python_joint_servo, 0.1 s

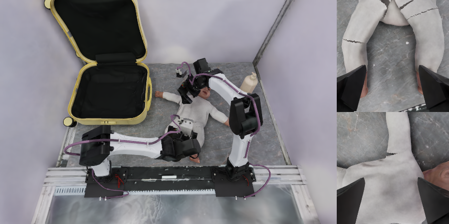R joints 19 110 90 -42 -26 -31, 399 -100 113, 24 56 -79, 86 -51 -10, 87. L joints -82 99 65 -26 -46 -51, 154 -63 97, 76 -25 -60, -31 -95 0, 82. Camera -181 -8 937, 50 1 -86, 0 -100 -1
right.servo_j([0.333, 1.924, 1.570, -0.733, -0.458, -0.547])
right.gripper.move(0.087)
left.servo_j([-1.438, 1.727, 1.136, -0.452, -0.811, -0.890])
left.gripper.move(0.082)

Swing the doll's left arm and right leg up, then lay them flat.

right.servo_j([0.227, 1.698, 1.332, -0.554, -0.574, -0.574])
left.servo_j([-1.394, 1.595, 1.012, -0.391, -0.752, -0.812])
